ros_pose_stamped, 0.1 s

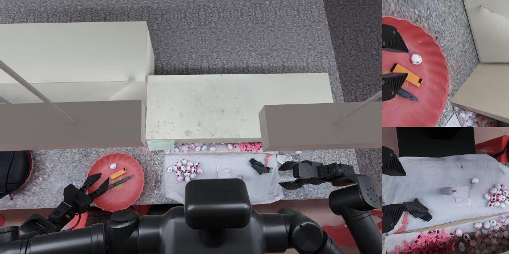R 182 -316 159, 4 42 -91, 100 -9 0, 49. L 212 424 62, 66 -40 -63, -54 -84 -2, 34. Camera 50 54 1283, 30 -1 -95, -4 -100 0
right_pose: {position: {x: 0.1815, y: -0.3161, z: 0.1591}, orientation: {x: -0.721, y: -0.658, z: -0.160, w: 0.147}}
right_gripper: {position: 0.0488}
left_pose: {position: {x: 0.2116, y: 0.4236, z: 0.0616}, orientation: {x: 0.866, y: -0.256, z: 0.415, w: 0.111}}
left_gripper: {position: 0.0342}

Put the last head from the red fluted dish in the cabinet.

right_pose: {position: {x: 0.1814, y: -0.3163, z: 0.1590}, orientation: {x: -0.721, y: -0.658, z: -0.159, w: 0.147}}
right_gripper: {position: 0.0503}
left_pose: {position: {x: 0.2250, y: 0.4078, z: 0.0597}, orientation: {x: 0.892, y: -0.133, z: 0.428, w: 0.061}}
left_gripper: {position: 0.0399}
